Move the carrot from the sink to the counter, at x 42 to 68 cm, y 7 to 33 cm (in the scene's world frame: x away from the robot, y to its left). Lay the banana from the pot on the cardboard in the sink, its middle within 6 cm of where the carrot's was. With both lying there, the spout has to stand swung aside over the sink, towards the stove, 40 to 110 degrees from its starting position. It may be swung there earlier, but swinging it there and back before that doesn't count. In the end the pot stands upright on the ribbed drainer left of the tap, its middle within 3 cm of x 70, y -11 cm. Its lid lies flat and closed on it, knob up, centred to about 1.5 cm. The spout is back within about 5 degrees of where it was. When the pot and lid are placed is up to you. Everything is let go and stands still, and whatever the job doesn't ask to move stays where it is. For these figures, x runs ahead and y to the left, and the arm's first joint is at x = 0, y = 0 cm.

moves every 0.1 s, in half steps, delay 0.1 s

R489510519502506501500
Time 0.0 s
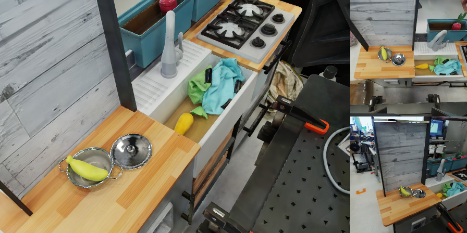C552 R538553317444571543559498580075

R477520537505512503500
R465534558507520504500
R458552575508526502500
R459564580506528501500
R463568582506530501495
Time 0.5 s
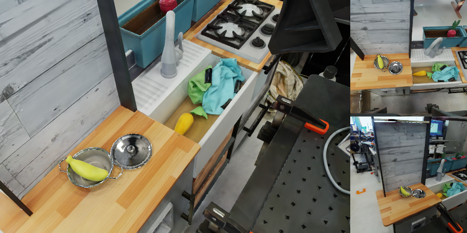C552 R532554324443566550564497577075

R466568584506530501495
R466572584506532501500
R479562562504524500500
R479558562504524500500
R476554567506526501500
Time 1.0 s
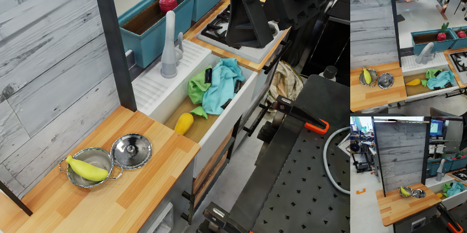C552 R524562337449561560574496568070

R469566579506530501500
R478558563504524500500
R477546565507526504500
R472536571510528506500
R462544584512532507500
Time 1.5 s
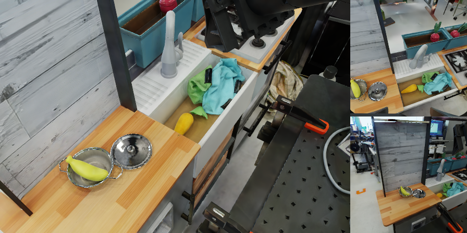C552 R518570347455559568581495558070

R474544566507526504500
R481552563507528504495
R479552566507530504495
R468556581510534506500
R479550562507526504500
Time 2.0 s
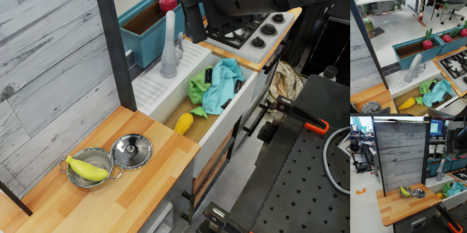C552 R511575359463552577588495546064

R486558558506526501500
R484560562506526501500
R473564577509530505500
R487560557505524503500
R493568553504526500500
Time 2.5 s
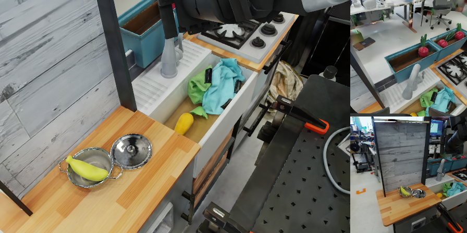C552 R503582370471546584594496535065

R493572558506530501500
R481576574509534505500
R494572552503528502500
R502582549503526499495
R506582551503528499495
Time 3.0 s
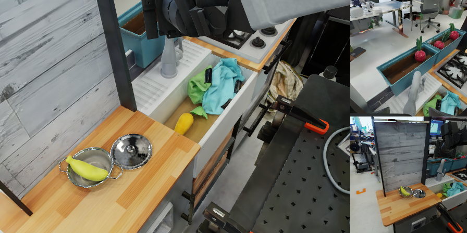C552 R498589380480541589597499522064

R500580553504526500500
R509590546501520498500
R518592533498514495500
R518584529497510494500
R516576525497508494500
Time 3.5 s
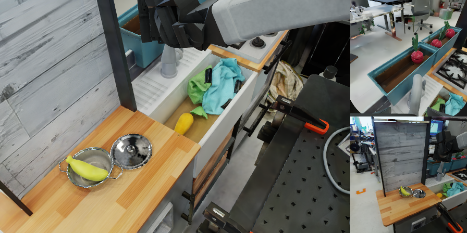C552 R495598388487537592599500513060

R514562519498508495500
R513560514498506495500
R514562512497506494500
R515566513497506494500
R518568513495506493500
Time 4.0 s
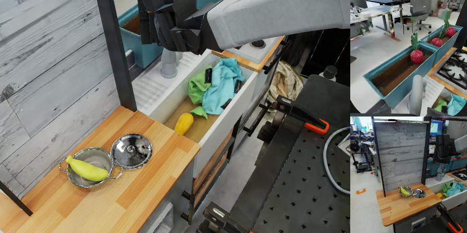C552 R495601391488536593599501512060

R521572512495504493500
R519570511495504493500
R517564507495504493500
R514558503495504493500
R513554501495502493500
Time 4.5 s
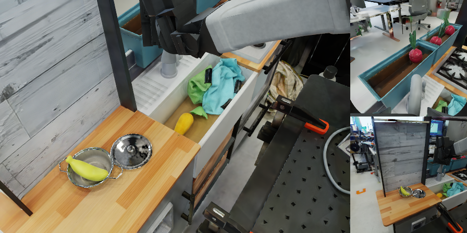C552 R495604393489536593599501511060

R513554501495502493500
R513554501495502493500
R514550499495502493500
R513536501495502493500
R509514500
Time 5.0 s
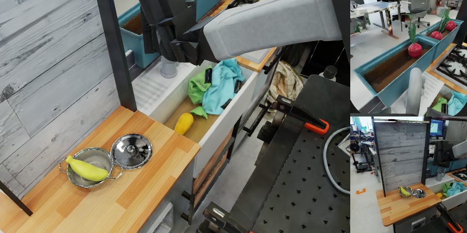C552 R496610393490538592599500511060

R504498500
R501494498
R501494498
R501494498
R501494498
R501496498
R501496498
R499496497
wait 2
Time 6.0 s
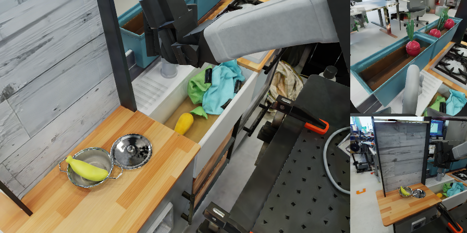C552 R497611394491538592600499510060

R498496499500500500467
R498496499500500500467
R498496499500500500480
hold
hold
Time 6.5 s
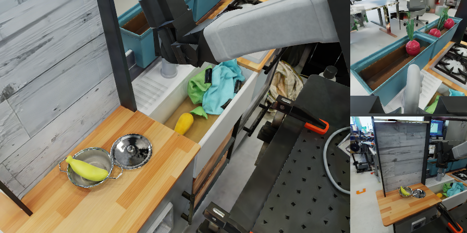C552 R497611393492539592599498510026

hold
R506496501502492501500
R511496501502484501500
R515496502502474501500
R519494504501466503500
R518492508501458503500
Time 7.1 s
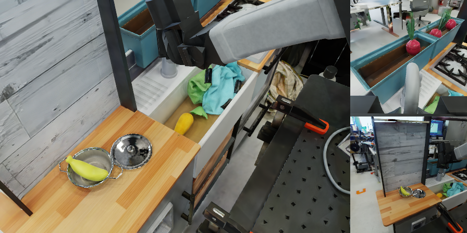C552 R500611393488539591599497515027

R517490510503452504500
R516488512503448504500
R516488512504444505500
R515486513503440506500
R514484512503436506500
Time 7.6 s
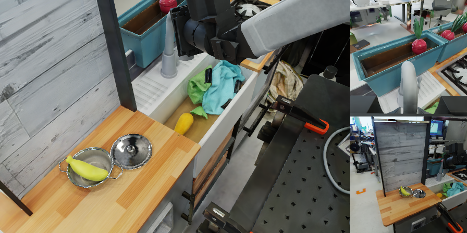C552 R506612396466541585592497539027

R511484513504434505500
R509482509506434506500
R505482507506434506500
R502482508506436506500
R500482512507438504500
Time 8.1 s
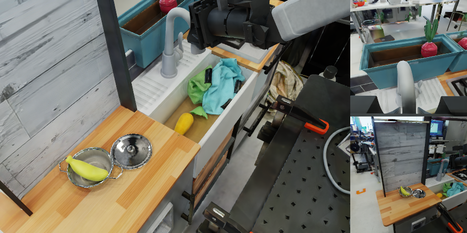C552 R511612401440541568575499566028

R498488512505444503500
R496510500500454500500
R496540486495460497500
R500558479490462494500
R502560480489464496500
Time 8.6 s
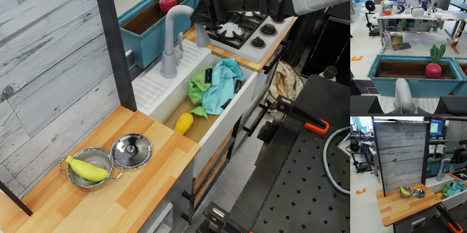C552 R512603408423534554556496583027

R505554487489466496500
R506546490490466497500
R504542489490474497540
R504542481490480497540
R501544478489486499532
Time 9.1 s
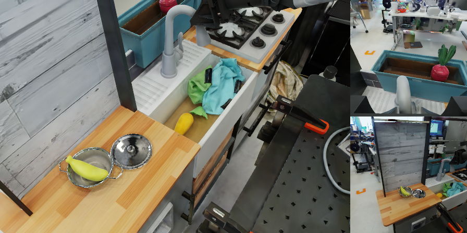C552 R512604409416536542543496590050

R501546478489490499511
R501544482491492500500
R500542484491492500500
R501538487494494499500
R503526490
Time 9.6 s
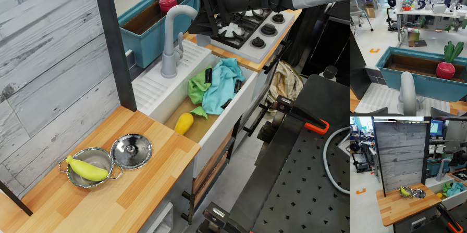C552 R512608407415538537539498592072

R504506497
R502494501
R503494502
R501494503
R499494502
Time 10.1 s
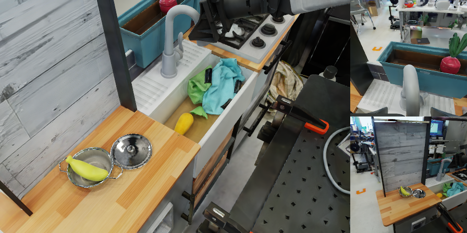C552 R512611406415539535538500593072

R499494502
R499496502
R500496500
R500496500
R499496502
R498492503
R498490503
R498490503
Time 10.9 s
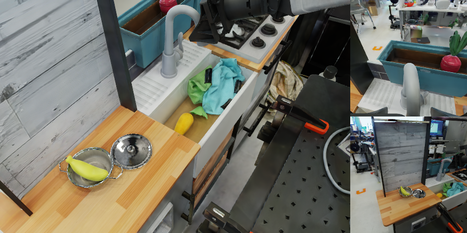C552 R512611406415539535538500593072

R517462498505500503500
R534434492507502504500
R559406480507502504500
R573370484515500506500
R567370487517512510500
R555394483516526509500
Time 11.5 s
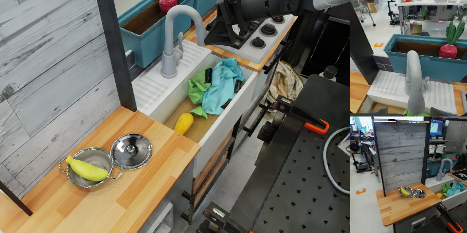C552 R523607400417542535540503591072

R537436475507538508500
R531470474499548506500
R511484488496554507500
R493482501498556508500
R477492508500558509495
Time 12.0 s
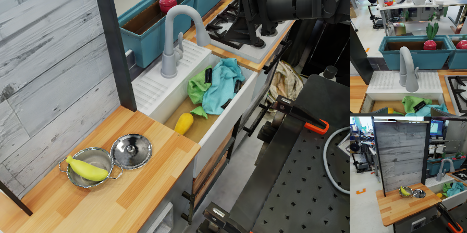C552 R533603393426543553560504580072

R472508505498560508495
R472526500496558507500
R474546497494556506500
R481558496493550505500
R482586487489548503500
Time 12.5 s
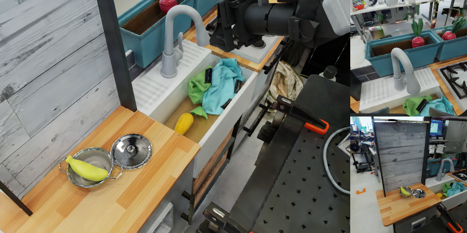C552 R526606391444542571580505560067

R481604480486548501500
R479598479487546502500
R476584482489550503500
R473566492493554505500
R469554499496560507495
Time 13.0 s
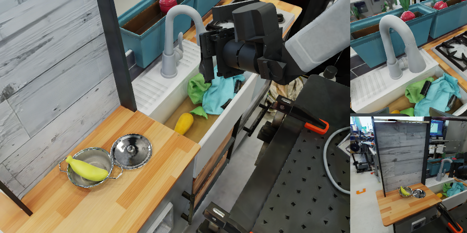C552 R522623385464550579592507538067

R471556495493562505495
R480572482487564502500
R490590474483564497500
R498598467480564495500
R503594465481558494500
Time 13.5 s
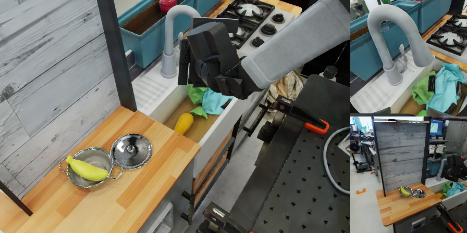C552 R512630385487548587599513507062

R511580467482548492500
R515570469484542491500
R516562472487536490500
R514556471489532491500
R513554468490526490500
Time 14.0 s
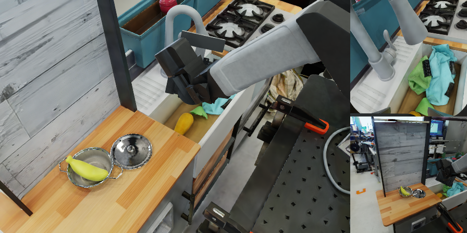C552 R510639383508554584597514482062

R511550467490522490500
R510548469490520490495
R509546471491520491495
R508544473491518491500
R511540472491514491500
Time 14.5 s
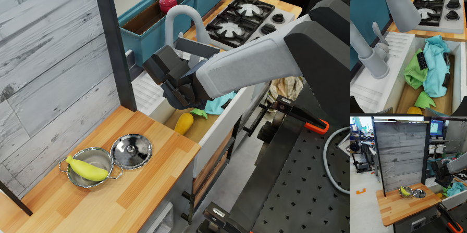C552 R509643382518556581595513470056

R513534473491510491500
R516530475494506490500
R512526479496504491500
R510524483497504494500
R508526482495504493500
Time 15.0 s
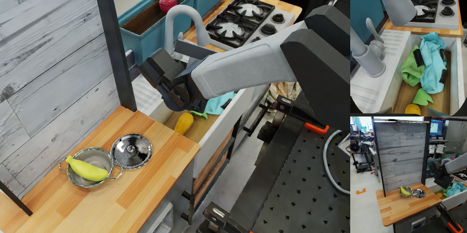C552 R509645380522557579593511466057

R507524483497502494500
R504516489
R504506493
hold
hold
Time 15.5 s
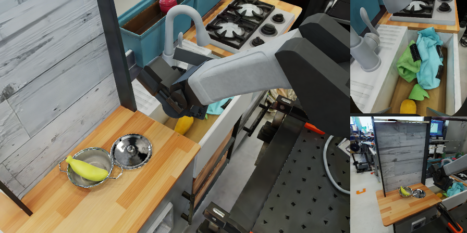C552 R510648378524557578593508465057

hold
R501510507497492496500
R499520513498486492500
R495544520498482492500
R489566528498480495500
R484552528500484500500
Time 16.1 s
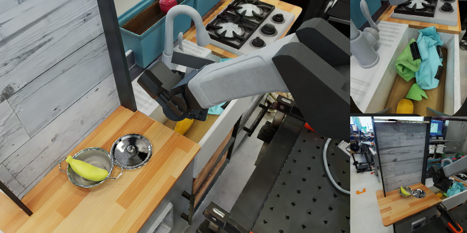C552 R511653378524557579595501470057

R483542530501488503500
R480528535502492508500
R474512538505494512500
R481516530503496511500
R487520523501496507500
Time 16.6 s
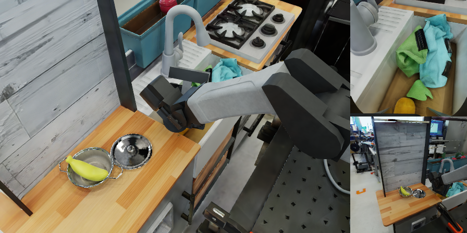C552 R510662380522557579596500473057

R490518517499496506500
R498520512498496503500
R501518510496496503500
R500518509496496503500
R499512511496496503500
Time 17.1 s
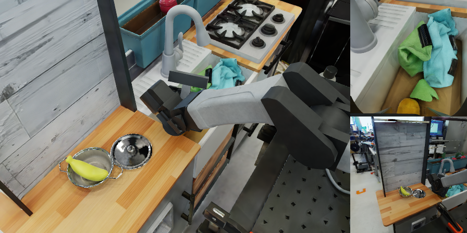C552 R509666381521556580596503473057

R501512510496496503500
R502514508496496503500
R502514508496496503500
R502512508496496503500
R500508509496496503500
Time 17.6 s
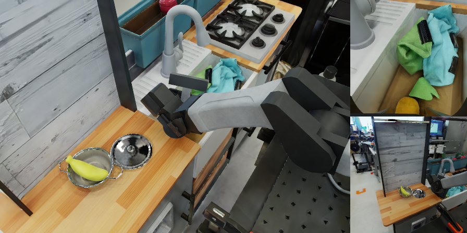C552 R510668380521556580596502473057

R498502512498496503500
R495498513498496503500
R495498513498496503500
R496498511
R499500506
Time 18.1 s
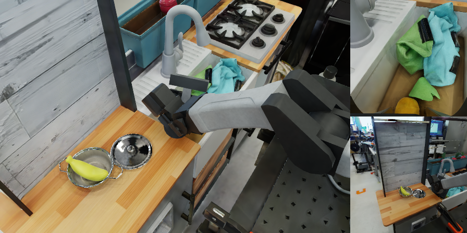C552 R509668382520557580596503474057

hold
hold
hold
hold
hold
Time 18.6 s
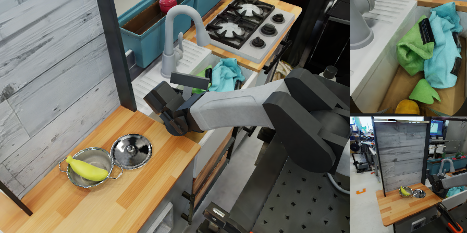C552 R509669382519558579597503474057

R498500499502500501465
R498500499502500501465
R498500499500500500479
R501500498500500500494
R500500500500500500494
